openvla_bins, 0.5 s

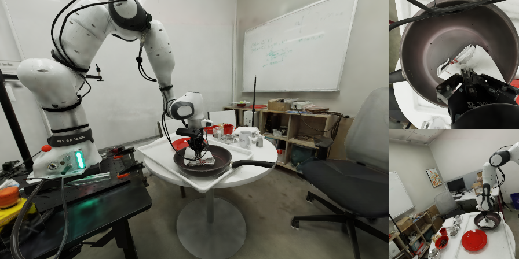R 20 145 808, 7 96 27, -79 -11 60, 10. Camera 415, -5 -96 -28

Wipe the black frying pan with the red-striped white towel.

128 119 134 128 128 128 0
